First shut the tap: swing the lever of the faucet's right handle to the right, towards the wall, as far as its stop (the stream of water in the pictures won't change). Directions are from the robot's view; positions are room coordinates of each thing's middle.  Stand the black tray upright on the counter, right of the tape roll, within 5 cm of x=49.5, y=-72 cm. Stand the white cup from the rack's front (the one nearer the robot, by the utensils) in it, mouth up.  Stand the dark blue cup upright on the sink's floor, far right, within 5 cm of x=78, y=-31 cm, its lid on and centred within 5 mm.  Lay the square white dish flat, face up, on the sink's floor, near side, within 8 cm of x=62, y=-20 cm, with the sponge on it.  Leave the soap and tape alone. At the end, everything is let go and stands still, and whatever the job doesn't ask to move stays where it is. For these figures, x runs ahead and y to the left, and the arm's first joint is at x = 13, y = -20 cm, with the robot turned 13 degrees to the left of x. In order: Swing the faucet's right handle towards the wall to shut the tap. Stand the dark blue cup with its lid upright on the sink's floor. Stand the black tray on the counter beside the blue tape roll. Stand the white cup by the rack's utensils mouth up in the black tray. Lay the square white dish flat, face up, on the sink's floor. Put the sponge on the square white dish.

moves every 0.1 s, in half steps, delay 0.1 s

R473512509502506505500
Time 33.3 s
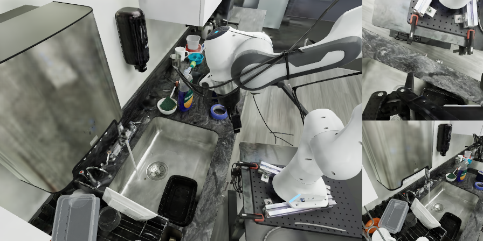C546 R551643380529595492508489401089e644554355

R446522517506514511500
R422532523509520514500
R412540527509524516500
R408540530509526516500
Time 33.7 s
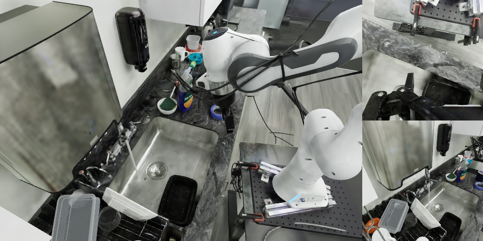C546 R542647382522597494503493400089e641553355

R430530524506520511500
R429526526506522511500
R422524527507522514500
R410526531509526516500
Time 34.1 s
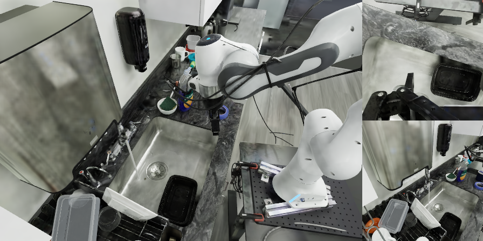C546 R532652385514599496494497400089e634552356

R427522527506520513500
R426524529506522513494
R419526530507522514494
R409530533509526516500
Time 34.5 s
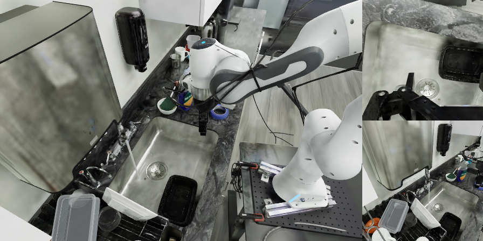C546 R521656389506600499484500401082e627551357

R427524527506520511500
R424526528506520511495
R419528530507522514495
R409532535510524517500
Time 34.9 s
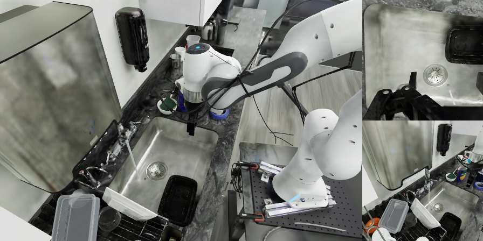C546 R511660393499600503475502403077e620551358

R426526529507520514500
R425528530507520514495
R421530535509522514495
R413532541510524517500
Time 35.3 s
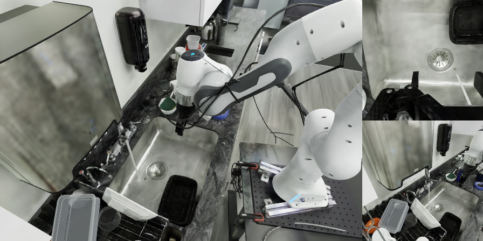C546 R501665396491599506465503406072e612552360

R428526536508518512500
R427530538511518511493
R421532542512520513493
R411536546513522516495
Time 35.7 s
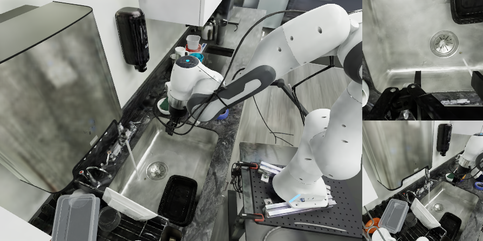C546 R491669400484598511456503410065e603554361

R427530538510516513500
R426534539510516513489
R422536544509518514489
R415538550510520517493
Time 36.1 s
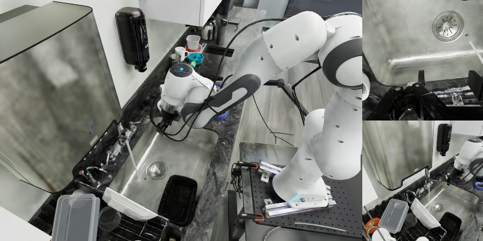C546 R481675404478596517449503414054e594557363

R430532545510516513500
R431538550510516513484
R427540553511518515484
R421544559512520518484
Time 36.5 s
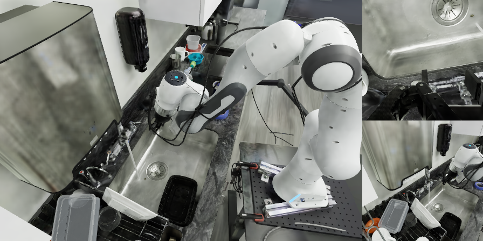C546 R472680409473594522442502419045e585561364

R434536547510514513494
R436542548508512512475
R434546553508512512475
R435546556510512513478
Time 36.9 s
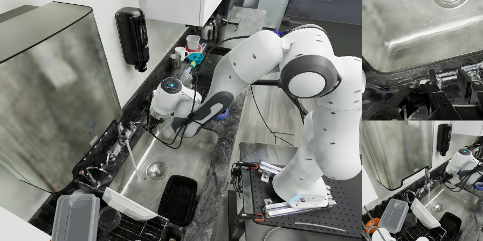C546 R464686415468591527436500423025e576567365

R442550569510510508475
R452552578509506506484
R463538567506504502488
R475522578505502504494
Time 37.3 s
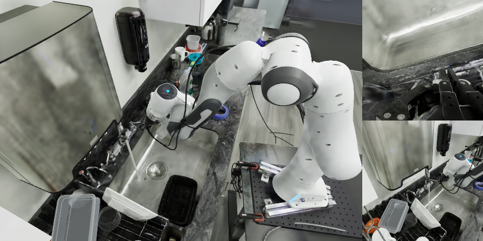C546 R459694423467589531433501426000e569573368

R487508587
R490500589
R490496589
R483496579
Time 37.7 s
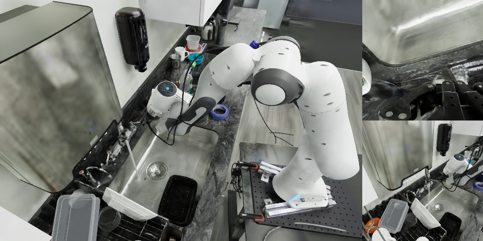C546 R459695435467588533432501427000e566577373

R477498568
R477500551
R476500544
R478500539
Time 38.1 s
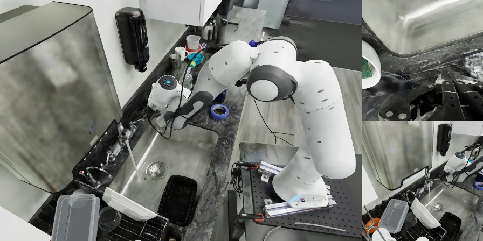C546 R457695443465588533432501427000e566579377

R480500535
R481500531
R482500529
R483500527
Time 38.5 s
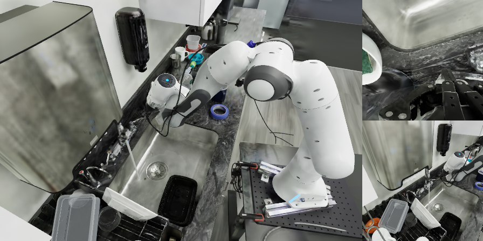C546 R456695446465588533432500426000e565581379

R483500527
R482500529
R483500526
R483498526
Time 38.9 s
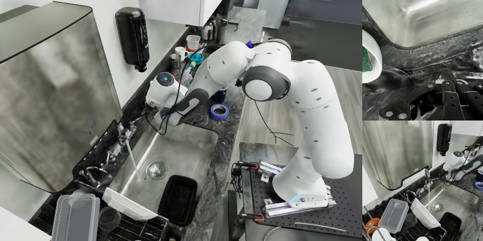C546 R455695447466588532432501426000e565582380

R485496526
R485494526
R486492525
R486492525
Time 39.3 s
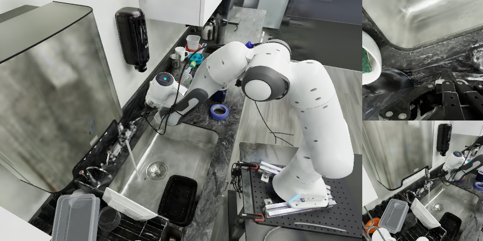C546 R455696447466589532432501426000e565581380

R486492525
R486492525
R486492525
R519470512499500497500
R552448499498502495500
R581438502495504491500
R607434502494506489500
R622440501491508486500
R605454495492506488500
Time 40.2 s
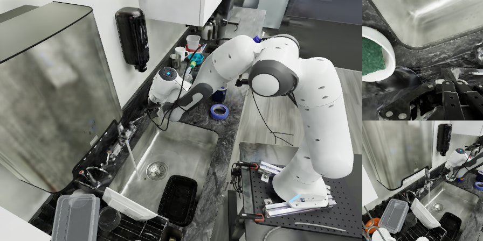C546 R463689449470590531430501429000e570576380

R605464497493506486519
R607472502493508486519
R614474507493510484515
R597476506494508487506
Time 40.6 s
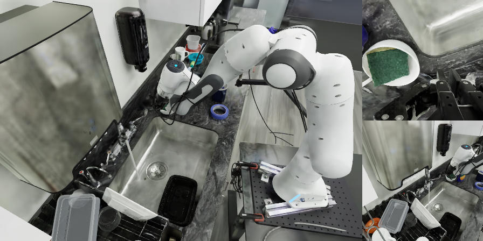C546 R476686450476592530427503432020e577569378

R599476511495508485518
R603478513495510485519
R610478520498512484517
R593480516499510487508
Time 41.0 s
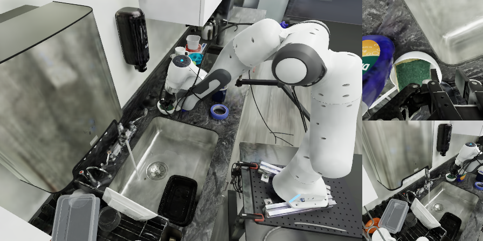C546 R488684454483594530423506436038e582566377

R596480519501512486518
R598482520502514484518
R606484525502516484514
R588484518503514486505
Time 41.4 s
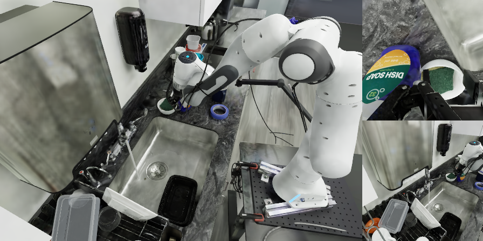C546 R500683458491595531420512441056e586563376

R589486520503516486516
R590488523506518485517
R598488530507520483513
R583488524507516488505
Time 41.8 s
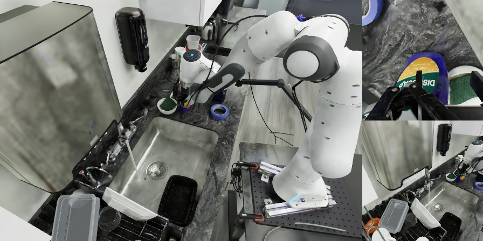C546 R512683463500594534417518448073e589562376

R581490528507516488515
R584490532510518487515
R593492537510520485512
R577490529509518488500
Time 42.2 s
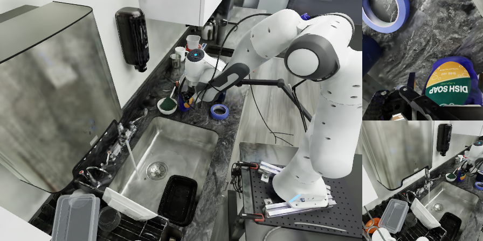C546 R523684469508593537414525456087e590561377

R577492533509518488500
R579492538511518489500
R585494545512520487500
R571494537511516489500
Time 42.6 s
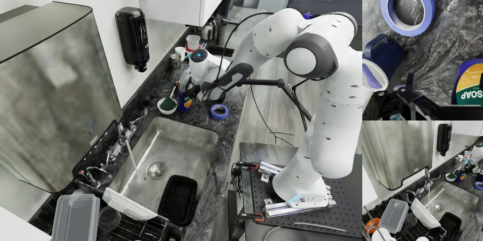C546 R533684476515590540412531464087e591561378

R570498541511516489500
R571500548513518490500
R575502554513518488500
R564502549511516489500
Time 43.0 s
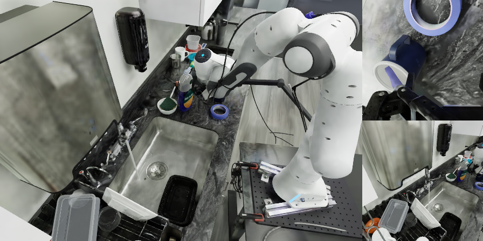C546 R543684482522588543411536473087e591562379

R557502546511514489500
R545500544510512491500
R538498545512512492500
R532496543509510493500
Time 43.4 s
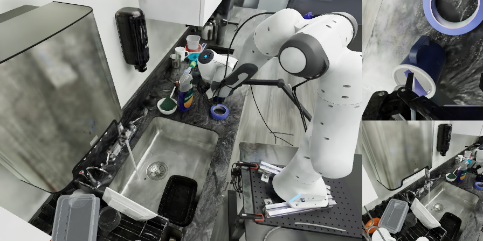C546 R551685487527585544410539480087e590563380

R527496539509508493500
R523494535509506495500
R522494532509506495500
R520494530507506494500
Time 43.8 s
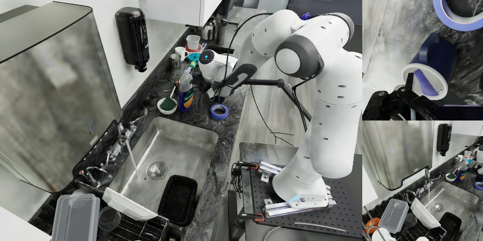C546 R554686491530584545410541484087e589564381

R519494529506504496500
R519494529506504496500
R516494526506504496500
R513494522506504496500
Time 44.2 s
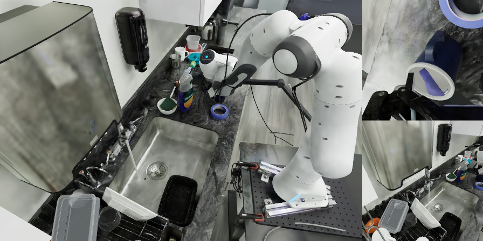C546 R556686492531583546410542485087e588564382

R510494519506502496500
R506494517505502498500
R507494516
R507492516
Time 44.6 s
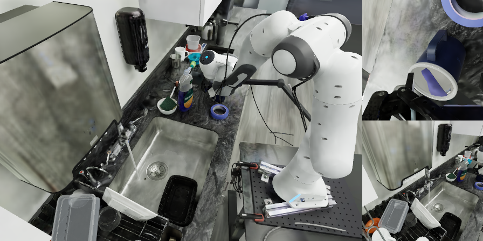C546 R557686493532583546410542487087e588564382

R506494513
R503496510
R502498505
hold
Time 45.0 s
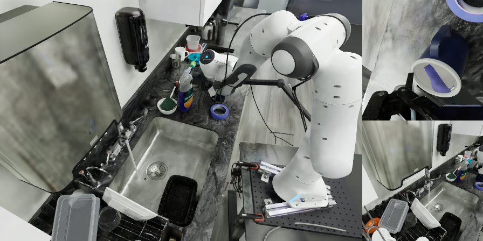C546 R557685495533582548411543488087e588565382

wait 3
R510528497494500498500
R519556495490502498500
R525584497487502499500
R522602500487500501500
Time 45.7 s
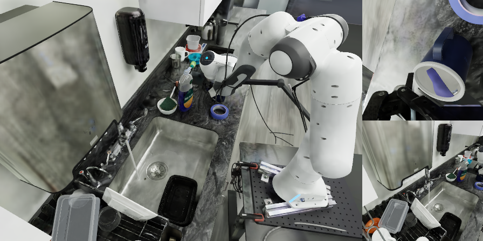C546 R560689495535582546411544488087e586567384

R510588502488498502500
R503578503492498503500
R495566507494496504500
R478544496496496505500
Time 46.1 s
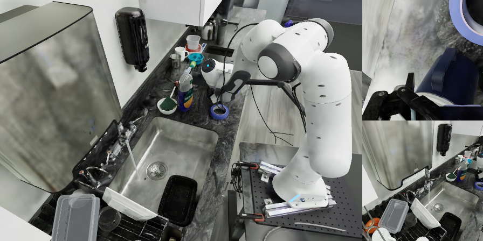C546 R564701495536583543412545487087e581571388

R464528483496494505500
R444514473498492506500
R431504468498488506500
R422502469498486506500
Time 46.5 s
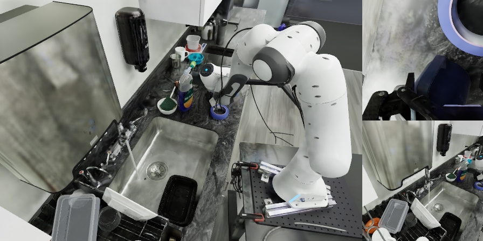C546 R559705493535583543412545484087e579573389

R419500472498482506500
R423500478498482506500
R427500484499482504500
R455476484501492507500
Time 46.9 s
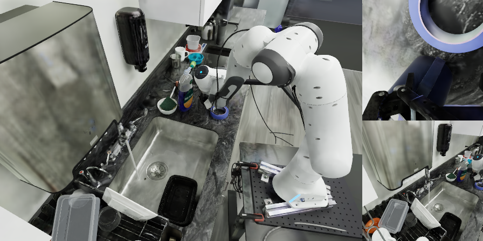C546 R549705490530584545413544478087e577573387

R480450481504502510500
R499432482507518520488
R509418482511530526488
R515418478512536530482
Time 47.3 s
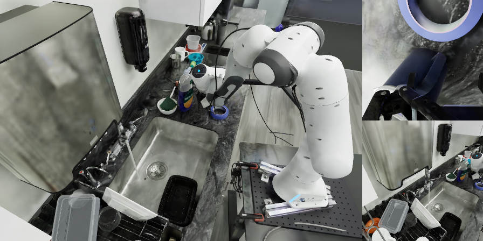C546 R546698491528583548409539485075e579571385

R517424474511540532492
R517436474510542534486
R514442475510544534494
R512450477510544534490
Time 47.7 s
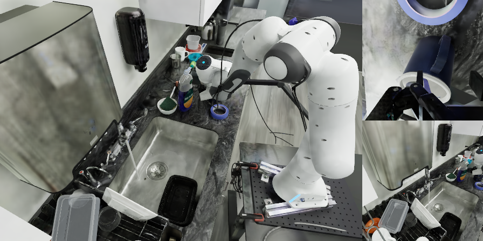C546 R548688492524583549403524507060e584566381

R509452478510544534495
R508456480508544533492
R506458481508544533495
R506470479505532526500
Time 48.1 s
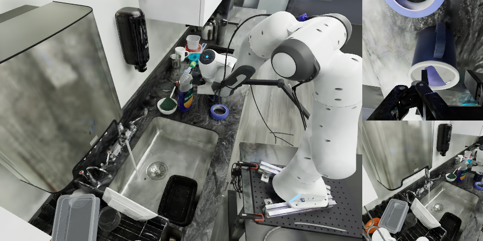C546 R549682493522583551405508529050e587564379

R504482474500520517500
R503494471496510509500
R503498471495506507500
R503500471494504504500
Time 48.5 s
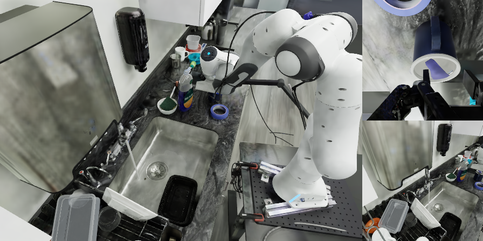C546 R549679493522583551407502536050e589562378

R502500473494502504500
R503498475494502504500
R502496484
R502496490
